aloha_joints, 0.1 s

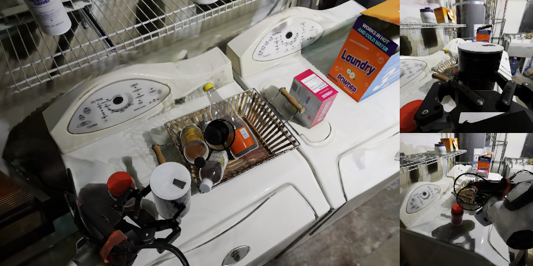R joints 69 5 -16 -131 -67 83 -37, 439 159 188, 51 -85 -16, -86 -51 -3, 81. Camera 197 179 773, 53 -20 -83, -36 -93 0
[1.196, 0.088, -0.273, -2.293, -1.168, 1.444, -0.654, 0.97]

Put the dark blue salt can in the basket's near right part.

[1.213, -0.038, -0.257, -2.287, -1.198, 1.337, -0.784, 0.50]
